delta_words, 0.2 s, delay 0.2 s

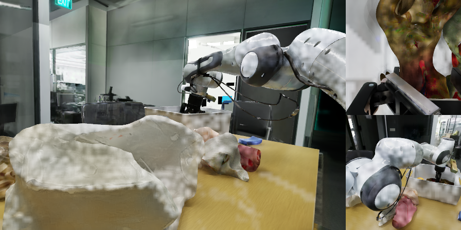R 93 180 1072, -19 97 13, 71 23 -67, 75. Camera 254, 1 12 99, 100 -6 0

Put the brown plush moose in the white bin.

R left 9 up 99 near 44 tipnear 1 cw 1 tipright 5 close 1
